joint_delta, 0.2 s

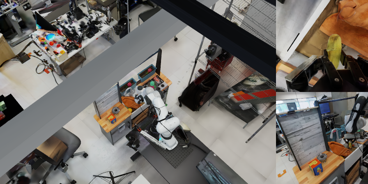R joints -14 64 -2 -93 -10 163 46, 631 -178 173, 7 -9 -99, 78 62 0, 33. Camera -612 942 3153, 39 -34 -86, -64 -76 1

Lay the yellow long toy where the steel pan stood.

R525415511378484558490467
